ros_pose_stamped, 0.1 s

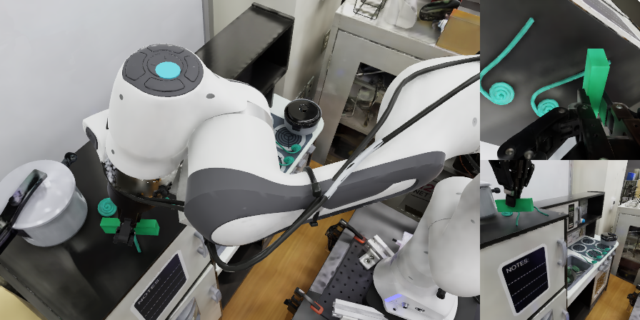R 510 377 424, 29 16 -94, -47 88 0, 15. Camera 215 506 964, 31 -50 -81, -85 -53 0
pose: {position: {x: 0.5101, y: 0.3765, z: 0.4238}, orientation: {x: -0.240, y: 0.956, z: 0.042, w: 0.162}}
gripper: {position: 0.0147}

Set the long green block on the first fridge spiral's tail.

pose: {position: {x: 0.5089, y: 0.3733, z: 0.4129}, orientation: {x: -0.241, y: 0.953, z: 0.041, w: 0.177}}
gripper: {position: 0.0000}
